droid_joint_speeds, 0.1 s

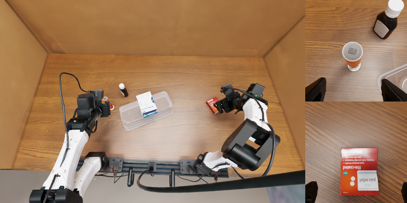R joints -33 96 64 -41 -26 -59, 339 -387 111, 48 20 -86, 50 -86 8, 89. L joints 2 55 37 -30 0 0, 285 260 160, 65 3 -76, 4 -100 0, 58. Camera -8 -21 874, 41 3 -91, 3 -100 -2

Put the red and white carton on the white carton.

[0.02, 0.06, -0.11, 0.17, 0.03, 0.03, 0.00, 0.00, 0.00, 0.00, 0.00, 0.00, 0.00, 0.36]
